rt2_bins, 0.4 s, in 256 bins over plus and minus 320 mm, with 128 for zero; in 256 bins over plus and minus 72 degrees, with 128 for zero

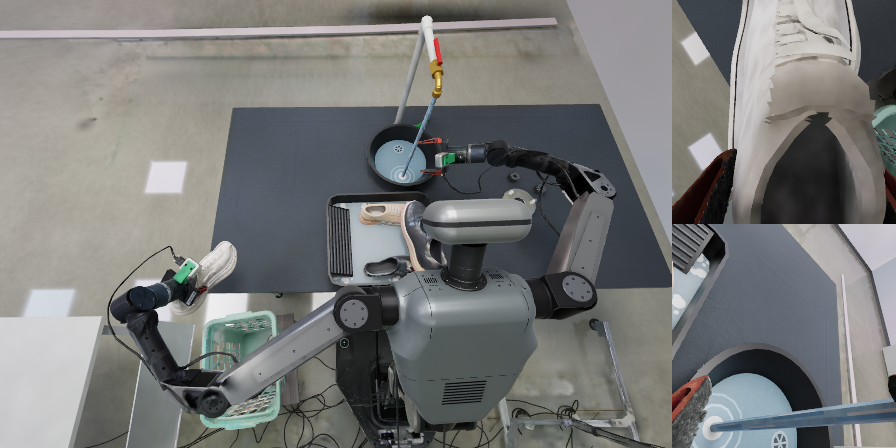R 515 -57 266, 27 86 -43, 73 11 68, 90. L 119 699 252, 37 -17 -91, -60 -79 -9, 61. Camera -67 288 1166, 36 -2 -93, -6 -100 0

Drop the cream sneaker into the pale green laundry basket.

0 128 128 128 128 128 128 1 55 131 84 101 114 185 200
